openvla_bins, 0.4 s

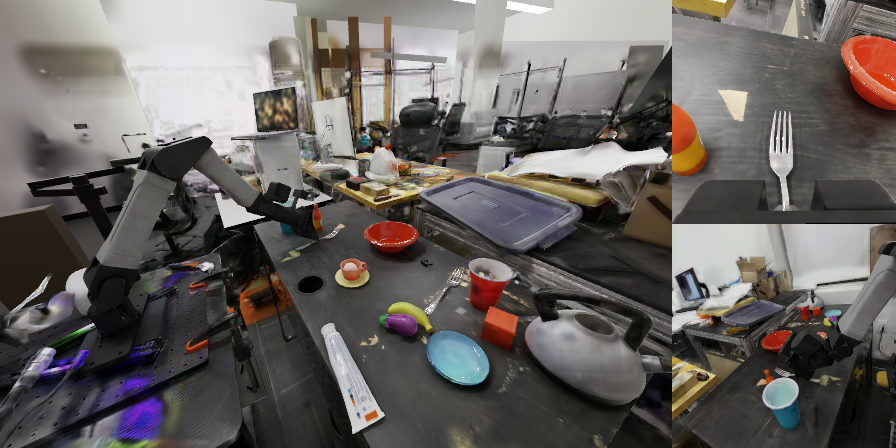R -75 52 846, 83 30 46, 44 16 -89, 6. Camera 419, -9 -90 -42

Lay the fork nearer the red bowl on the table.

127 128 128 128 128 128 96
